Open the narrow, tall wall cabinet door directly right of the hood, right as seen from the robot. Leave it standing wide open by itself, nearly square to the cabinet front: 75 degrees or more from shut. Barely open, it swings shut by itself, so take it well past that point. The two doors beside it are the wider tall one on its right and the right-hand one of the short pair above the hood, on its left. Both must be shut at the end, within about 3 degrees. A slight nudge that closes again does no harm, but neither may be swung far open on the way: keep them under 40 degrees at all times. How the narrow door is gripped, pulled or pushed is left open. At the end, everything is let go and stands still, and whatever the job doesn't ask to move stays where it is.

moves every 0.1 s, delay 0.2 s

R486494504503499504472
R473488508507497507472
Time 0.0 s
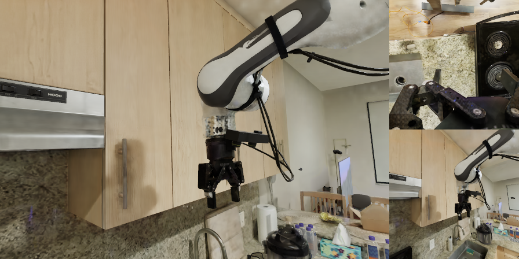C495 R515537380501600493427496432088e594449297

R463483510509496510474
R457480510510495511485
R454478511511495512494
R456479511510496512500
R455479511510496513500
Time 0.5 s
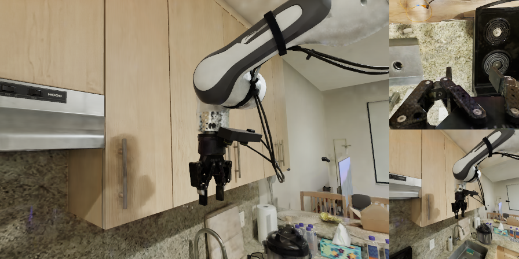C495 R506533383493600502430496429060e594449298

R454479512510495513500
R456480512510495512500
R455480512510495512500
R453480512510494512500
R454480512510494512500
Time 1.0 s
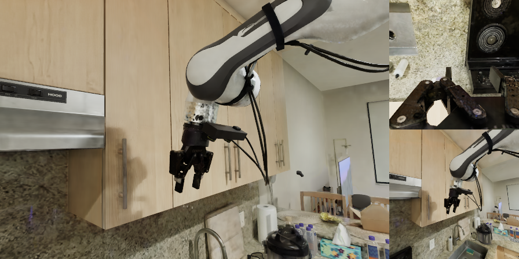C495 R490526387477596516434497425060e594449298

R454480513510494512500
R454480513510494512500
R456482512509495511500
R467487509506496508500
R471489508505496506500
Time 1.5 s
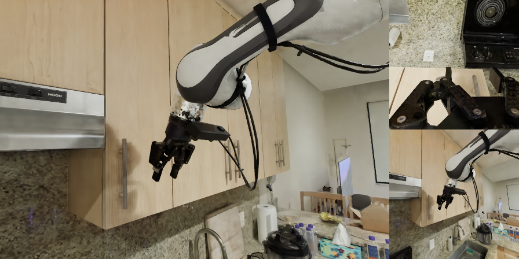C495 R475519392462589527439498421060e592448300

R474489508505496506500
R475489507505496506500
R477490506504497506500
R480492505504497505500
R482493504503497504500
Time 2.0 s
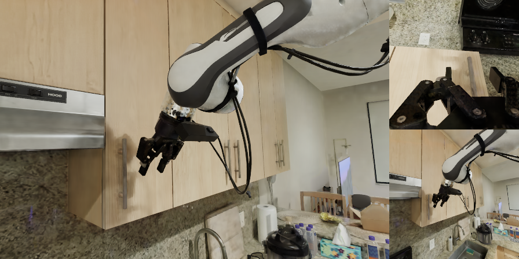C495 R466515394455583532442499419060e589448303

R484493504503497503500
R485493504503497503500
R485493504503497504500
R486494504502498503500
R489496503502498502500
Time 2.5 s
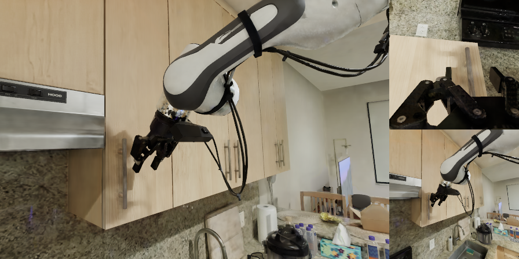C495 R462513395451580534443500418060e587447304

R491497502
R493497501
R494498501
R495497502
R495498502
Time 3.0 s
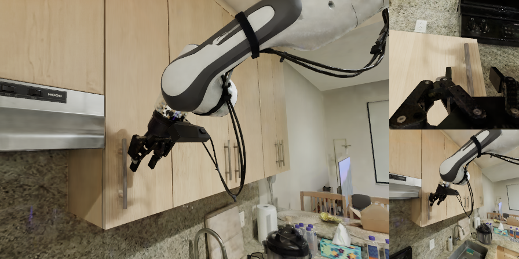C495 R460512396450579535444500417060e586447305

R497499501
R498500501
hold
hold
hold
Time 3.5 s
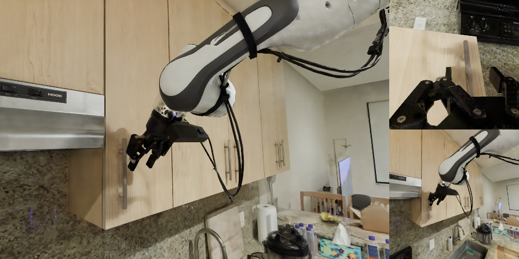C495 R459512396449578535445501417060e585447306

hold
R488498506
R476497513
R466497519499501501500
R461498524
R465500524
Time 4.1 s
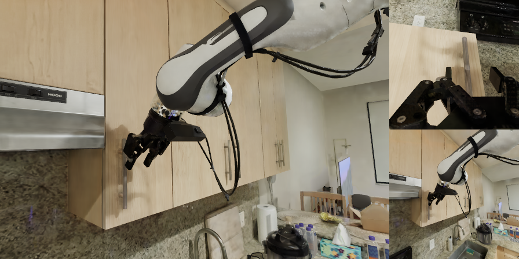C495 R455511397448578534446500416060e583447307

R470501522
R479500517
R486499512
R493499508500502499460
R498499505500502499460
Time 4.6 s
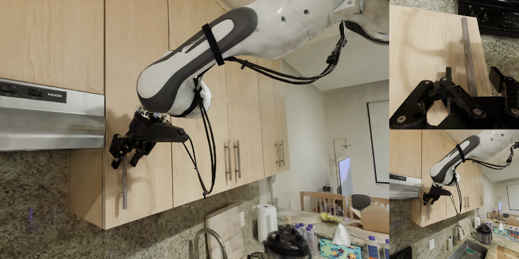C495 R444511403447578533446499416060e574446315

R501499504500502499460
R502499503500502499460
R502499502501502499461
R502500502500502499471
R502501502500502499481
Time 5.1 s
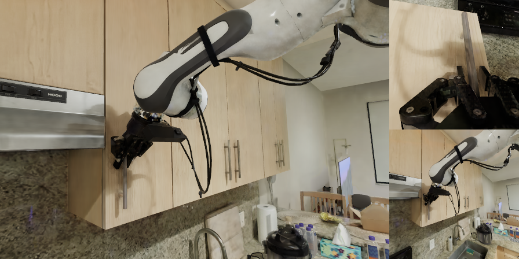C495 R443510404447578533446499416024e572447316

R502501501500502499488
R502501501500502499488
R502501501500501499488
hold
hold
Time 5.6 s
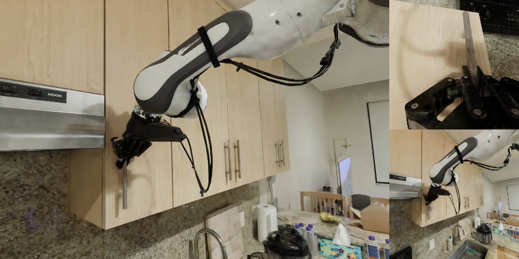C495 R443510405448578534445500417013e572447316

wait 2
R506501497499498499490
R511501493499495499490
R523501486499489499490
R535501479500483500490
R547501476500479500490
R557501474501477500490
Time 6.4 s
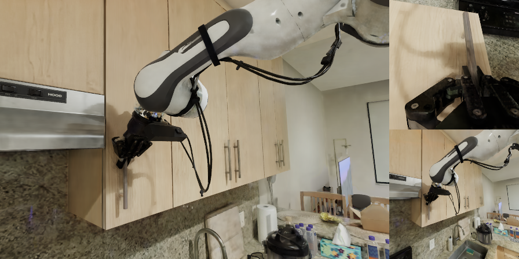C495 R444510404447578532448499414013e574447316

R557501476501479500490
R561501480500479501490
R562501484500479502490
R558501488500481503490
R558500493500481503490
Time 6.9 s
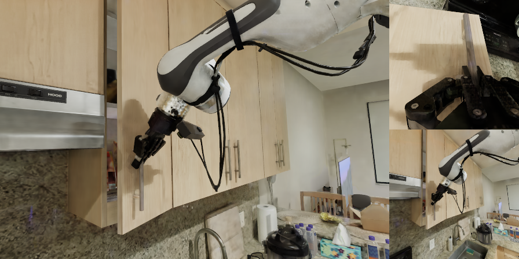C495 R458510397442580517472500404013e585447311

R558500497500480504490
R552500499500481504490
R551500504500480505490
R549500507501480505490
R543500507501481505490
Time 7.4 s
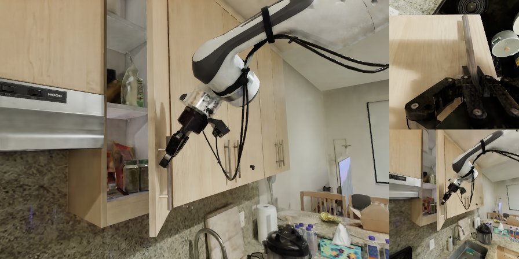C495 R477510395442581501496499400013e598449309

R542500511500480505490
R540500512500478504490
R535500512500479504490
R534500514499478503490
R533500516499477502490
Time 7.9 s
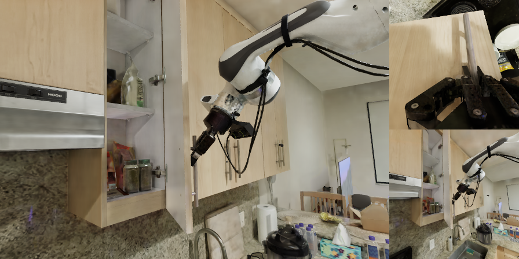C495 R495510400441580488519499402013e604450311

R530500515499477501490
R530500518499478501490
R530500520499478501490
R526500517499481501490
R521500514498485501490
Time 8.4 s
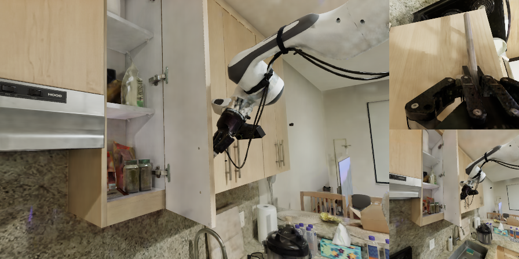C495 R507510408444579475541500409013e600449319

R513500506498489502522
R508500499497492502522
R505500496498495502521
R500499497499496504513
R496498498500496504500
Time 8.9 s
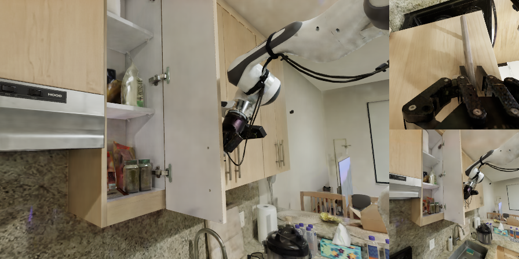C495 R514511413450580467552497415030e593448325

R495497498501496504500
R494497499501497504500
R494497499500498503500
R495498499
R497499499
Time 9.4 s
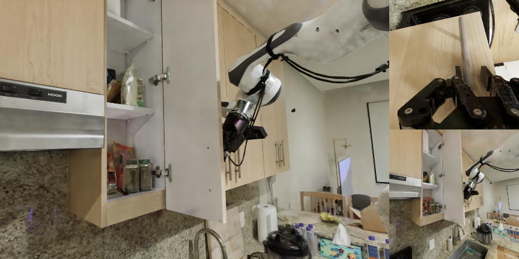C495 R514511413450579466555499416034e593448326

hold
hold
R510493507500501500506
R519488513500501500506
R521487514500500500505
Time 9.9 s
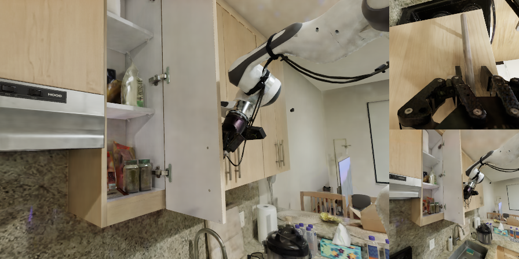C495 R513510413449578465555499417035e593448326

R521487515500500500540
R519489514500500499540
R516491513500500499540
R514493512501500498536
R511494511501500498527
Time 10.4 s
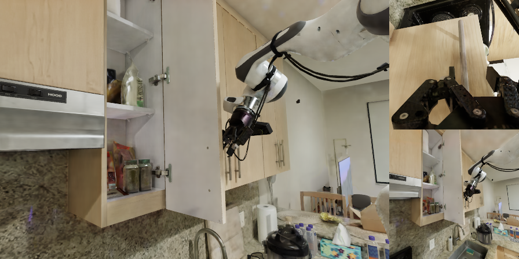C495 R521505417447577465555500417056e593448327

R509495509500500498518
R509496508500500499509
R509497508
R509497507
R508497507
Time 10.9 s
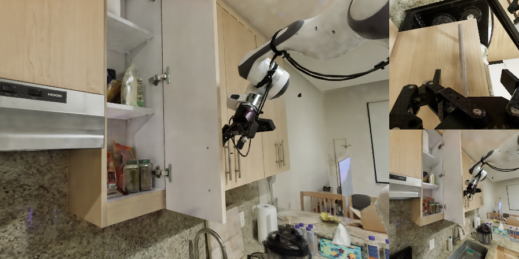C495 R524502420447578465555500417088e591448328

R506498505
R504500504
R502501503
R502501502
R502501502
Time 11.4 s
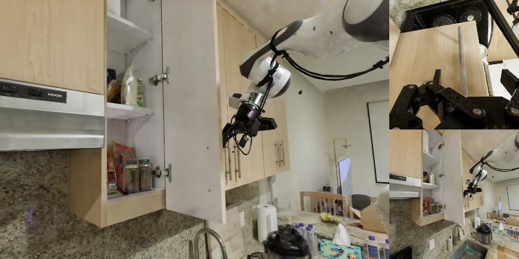C495 R526501421447578465555500417088e590448329

R502501502
R502501502
R501501501
hold
hold
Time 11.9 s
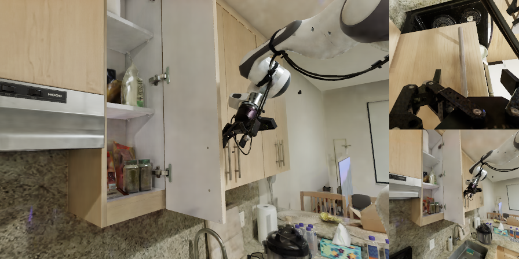C495 R527501422448578465555500417088e589448329

hold
hold
hold
hold
hold
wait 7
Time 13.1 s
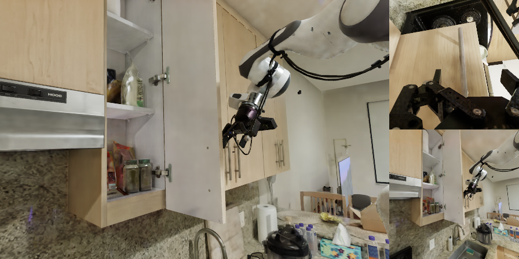C495 R527501422448578465555500417088e589448329

done
